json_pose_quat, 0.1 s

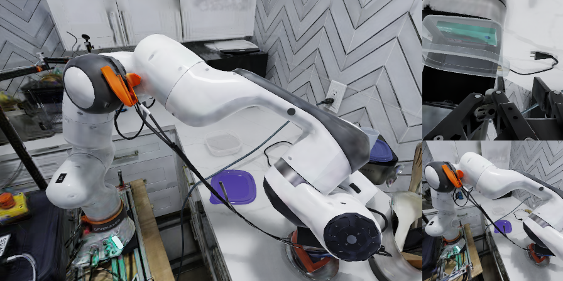R 583 -329 141, 63 53 -57, -71 68 -16, 38. Camera 139 -568 602, 35 74 -57, 90 -44 -2
{"arm": {"position": [0.583, -0.329, 0.141], "rotation": [0.448, -0.381, 0.800, 0.115], "gripper": 0.038}}

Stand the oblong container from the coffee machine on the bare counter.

{"arm": {"position": [0.610, -0.315, 0.114], "rotation": [0.465, -0.392, 0.784, 0.124]}}
